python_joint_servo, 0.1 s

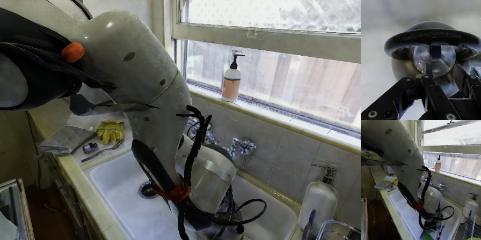R joints -48 49 16 -101 -138 186 -72, 586 -251 14, 50 -8 -86, -15 -99 0, 35. Camera 174 -527 575, 59 67 -46, 76 -65 2
arm.servo_j([-0.833, 0.853, 0.277, -1.756, -2.413, 3.244, -1.261])
arm.gripper.move(0.035)

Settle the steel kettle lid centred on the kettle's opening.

arm.servo_j([-0.731, 0.958, 0.185, -1.591, -2.362, 3.338, -1.276])
